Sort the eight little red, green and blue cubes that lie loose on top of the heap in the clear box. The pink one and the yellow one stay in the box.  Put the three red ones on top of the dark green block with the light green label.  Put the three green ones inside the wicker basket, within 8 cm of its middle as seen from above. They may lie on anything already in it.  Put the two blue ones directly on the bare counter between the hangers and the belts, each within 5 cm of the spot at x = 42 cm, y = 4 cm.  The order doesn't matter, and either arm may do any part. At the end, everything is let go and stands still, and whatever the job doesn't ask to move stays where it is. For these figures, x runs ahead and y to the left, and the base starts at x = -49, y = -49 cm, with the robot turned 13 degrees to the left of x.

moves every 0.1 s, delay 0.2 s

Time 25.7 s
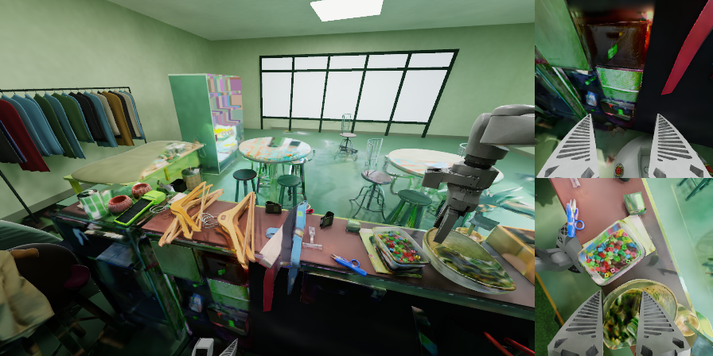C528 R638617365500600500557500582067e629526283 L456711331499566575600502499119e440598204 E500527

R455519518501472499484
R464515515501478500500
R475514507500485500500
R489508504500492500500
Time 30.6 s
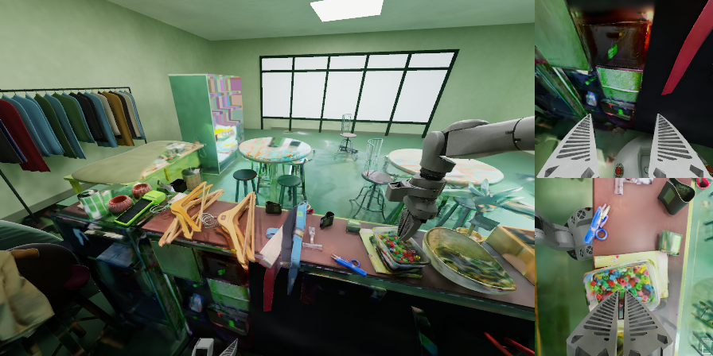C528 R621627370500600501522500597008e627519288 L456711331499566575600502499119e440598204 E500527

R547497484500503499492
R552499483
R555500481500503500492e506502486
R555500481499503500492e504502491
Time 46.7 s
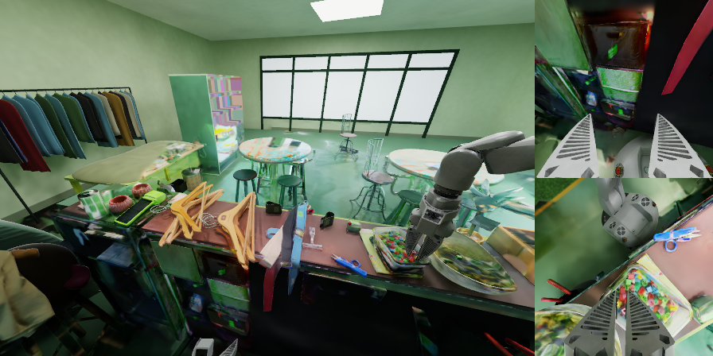C528 R622634357501600500436501577017e630519280 L456711331499566575600502499119e440598204 E500527

R499503503
R499505503
R499504502e500507501
R499504502e500507501
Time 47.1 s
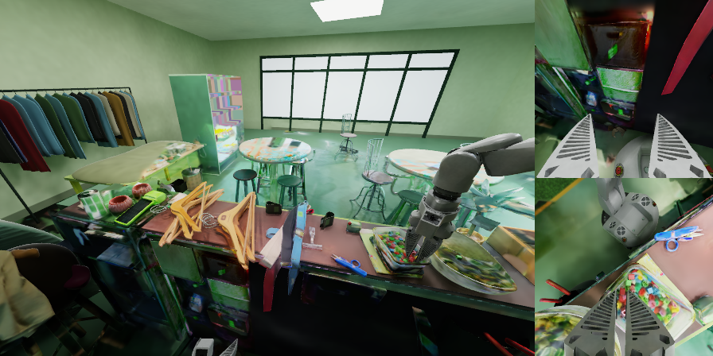C528 R622635357501600500436501576017e630520280 L456711331499566575600502499119e440598204 E500527

R500507499
R500505500
R499503502
R499502503
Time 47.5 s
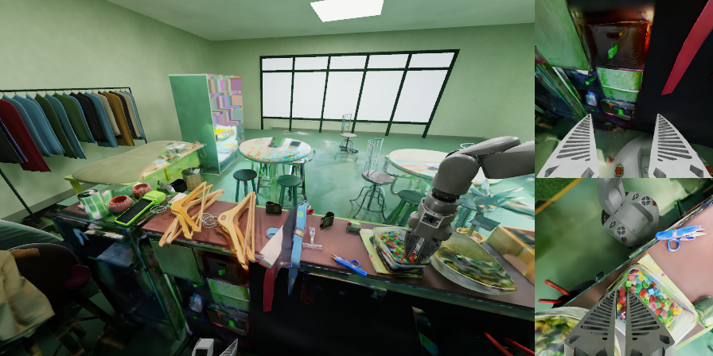C528 R622637357501600500436501576017e630521280 L456711331499566575600502499119e440598204 E500527

R499501502
R499501502
R499500503
R498500503
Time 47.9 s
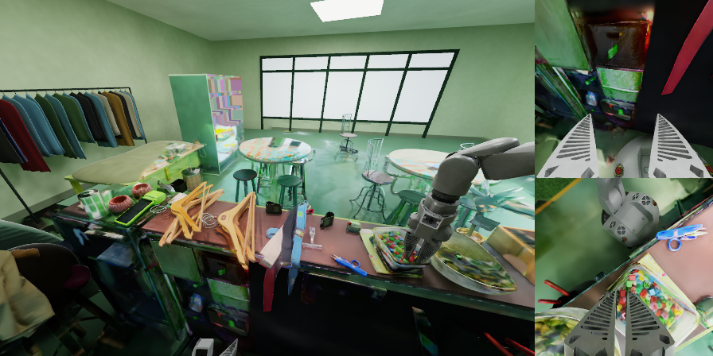C528 R622637357501600500436501577017e630522281 L456711331499566575600502499119e440598204 E500527

R499500502
hold
hold
R499500500500500501482
R499500500500500500482
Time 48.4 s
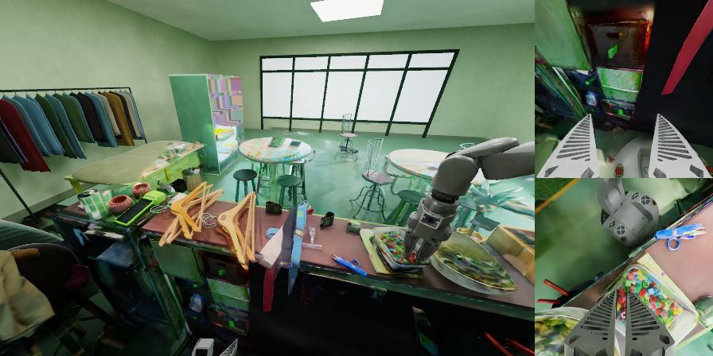C528 R622637357501600500436500577017e630522281 L456711331499566575600502499119e440598204 E500527

R499500500500500500492
R500500500500500500492
R500500500500500500492
R500495500
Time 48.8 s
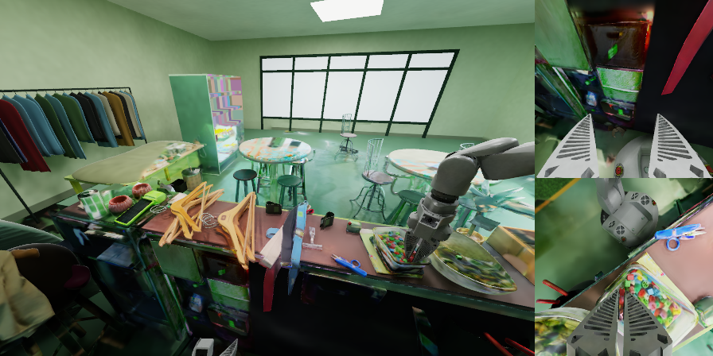C528 R622637358501600500436500577008e630522281 L456711331499566575600502499119e440598204 E500527

R500490500
R500482500
R499478499
R499480500
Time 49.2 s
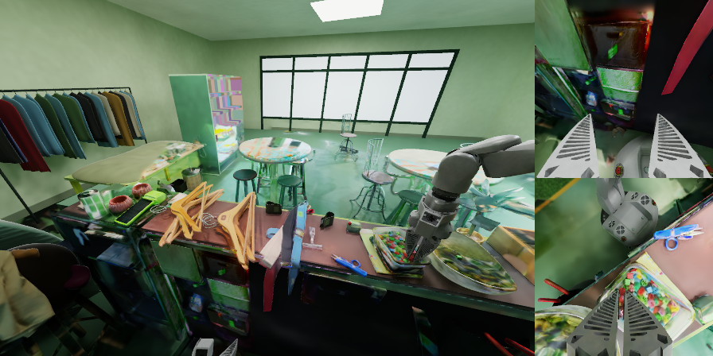C528 R622634358501600500436500577008e630521280 L456711331499566575600502499119e440598204 E500527

R499484500
R499492499
R499497499
hold
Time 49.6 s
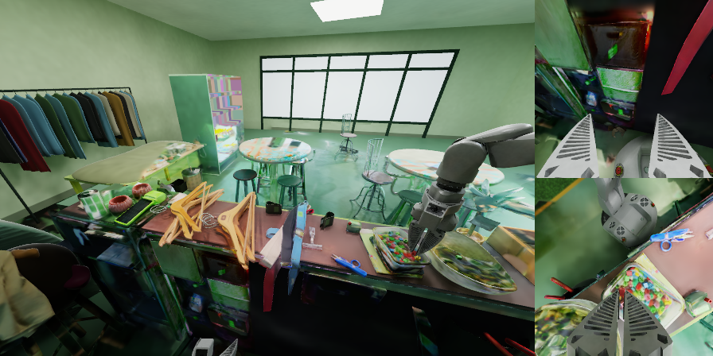C528 R622627358501600501436500577008e630519279 L456711331499566575600502499119e440598204 E500527

hold
R497500504500501500492
R495500509500503500492
R491501522501506500492
R487501531502509500492
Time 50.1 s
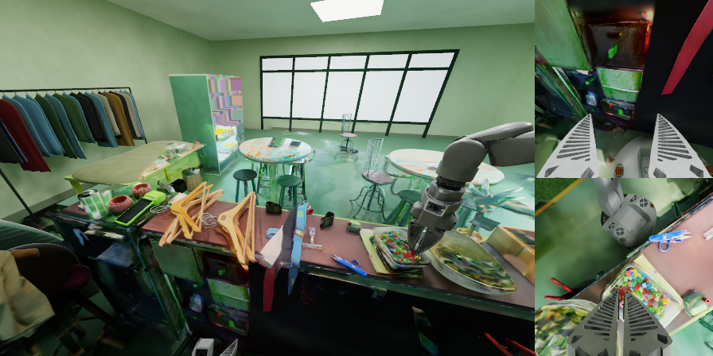C528 R621627359500600501437500578008e630519281 L456711331499566575600502499119e440598204 E500527

R482503540503512500492
R479503545504514500492
R478504550504515499492
R477504552504516499492
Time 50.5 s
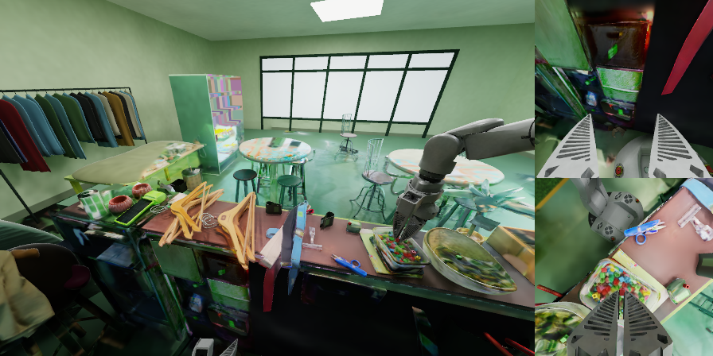C528 R614626375499600505450495587008e625518290 L456711331499566575600502499119e440598204 E500527

R476505551503515499492
R477506549503515499492
R481509541503513499492
R484511534502511499492
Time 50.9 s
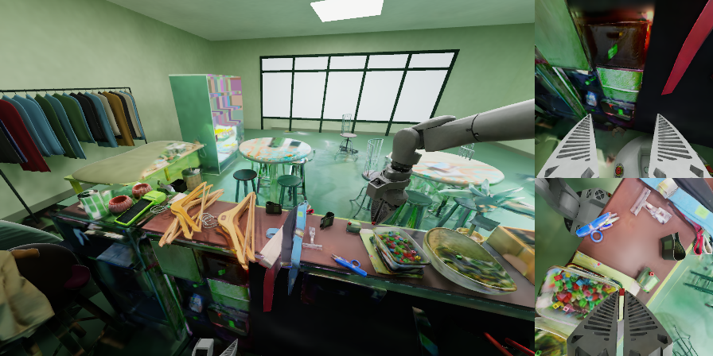C528 R604626396501599512471489595008e615520303 L456711331499566575600502499119e440598204 E500527

R488515524501507500492
R492520515500504500492
R497524505
R497525501
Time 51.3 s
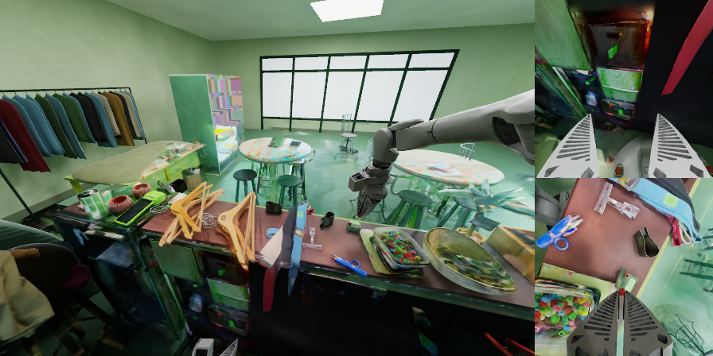C528 R599630407503599514482487597008e607525312 L456711331499566575600502499119e440598204 E500527

R498522500
R498520500
R498515501
R498511501
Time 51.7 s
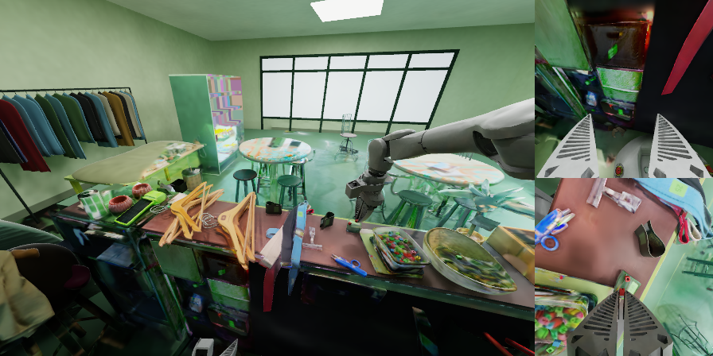C528 R599638407503599513482487598008e604530313 L456711331499566575600502499119e440598204 E500527

R497506501
R497503501
R498502501
R498502501
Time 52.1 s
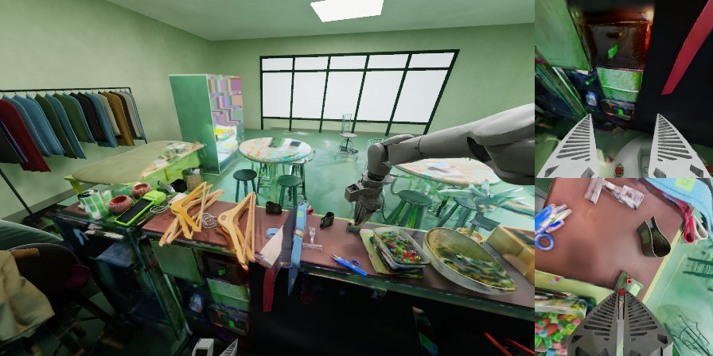C528 R599641407503599513482488598008e604532314 L456711331499566575600502499119e440598204 E500527

R498501501
R498501501
hold
hold
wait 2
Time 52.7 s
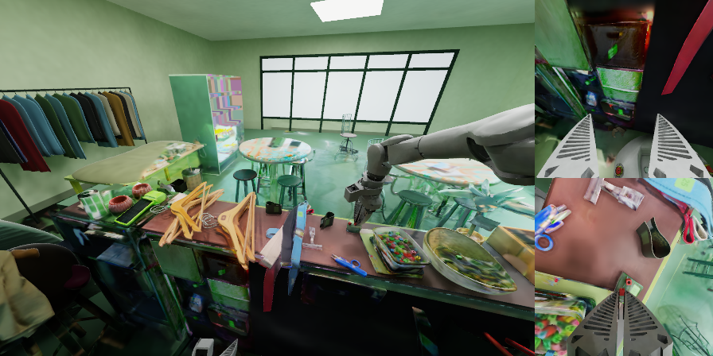C528 R599641407503599513482487598008e604532314 L456711331499566575600502499119e440598204 E500527

R500500500500500500514
R500500500500500500513
R500500501500500500512
hold
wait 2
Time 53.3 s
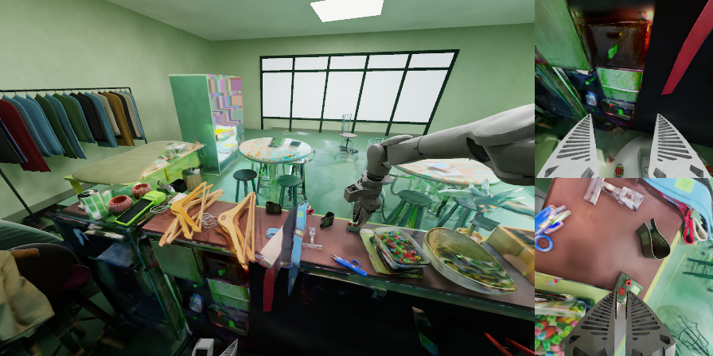C528 R598641407503599513482487598020e604532314 L456711331499566575600502499119e440598204 E500527

hold
R500494499
R500487499
R505475497500502500500
R511467494500504499500
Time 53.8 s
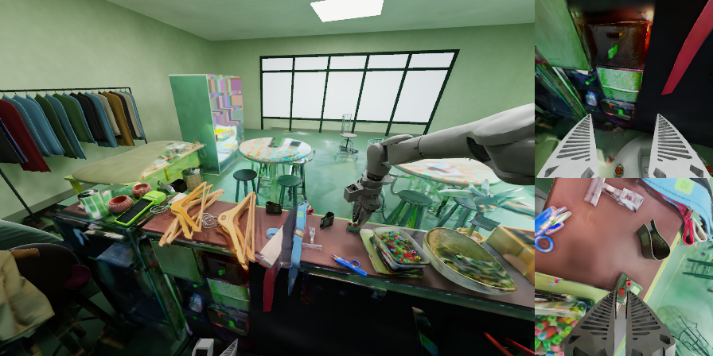C528 R598639407502599513482487597020e605530313 L456711331499566575600502499119e440598204 E500527

R519469487499507500506
R524475480497509501506
R532487473496512502500
R535494470496514502500
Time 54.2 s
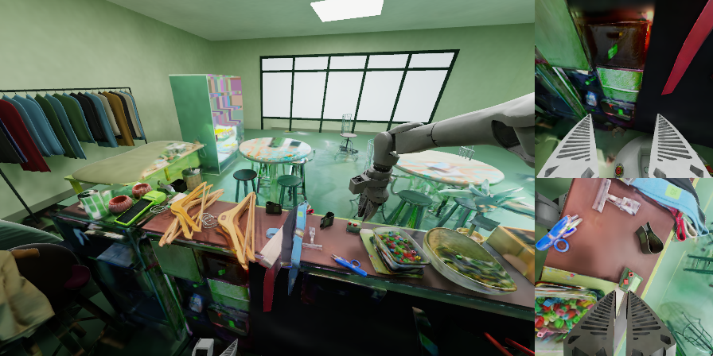C528 R603629401503599510490490599024e610524309 L456711331499566575600502499119e440598204 E500527

R537497467496515502500
R536497467496514502500
R532497470496513501500
R528498474496512501500
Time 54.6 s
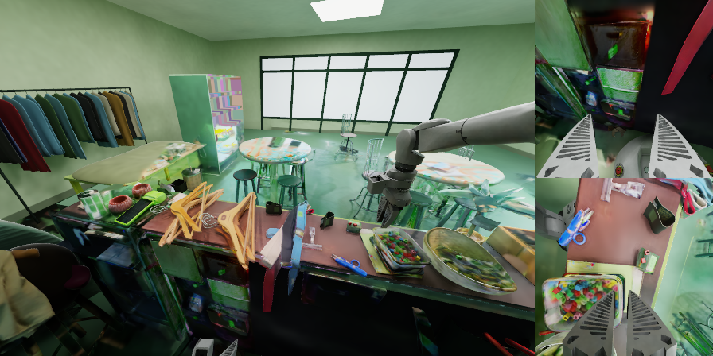C528 R617628388501600504509496600024e616522303 L456711331499566575600502499119e440598204 E500527

R519498482498508501500
R515498488499505501500
R507498494
R504499497
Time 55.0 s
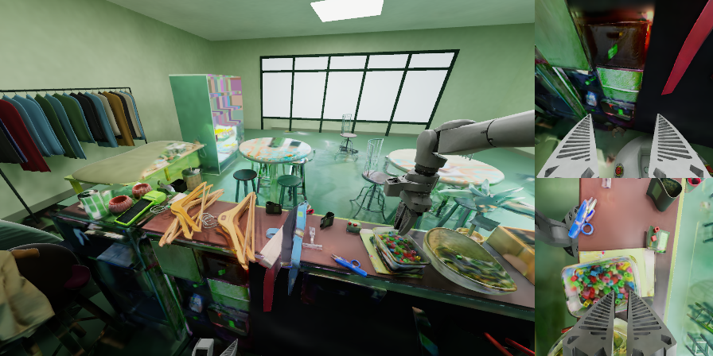C528 R625628380500600500520500598024e620521298 L456711331499566575600502499119e440598204 E500527

R502499499
R502499499e499495502
R502499499
R500497505
